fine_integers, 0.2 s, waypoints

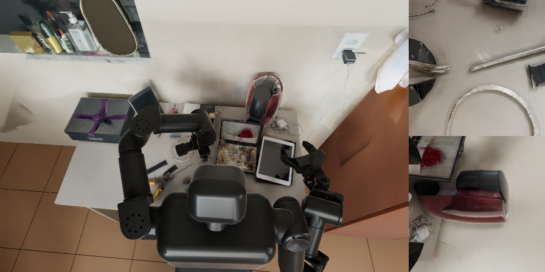R 370 -329 226, 92 27 -27, 29 -96 1, 94. L 387 61 18, 1 0 -100, 94 33 1, 18. Camera -119 14 1174, 48 3 -88, 3 -100 -2
37037,-32907,22648,-23484,-3505,-17861,9440,38667,6053,1798,18114,25575,14,1770

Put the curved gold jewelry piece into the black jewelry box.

37037,-32907,22648,-23484,-3505,-17861,9440,38569,6044,1096,18127,25592,-3,1828
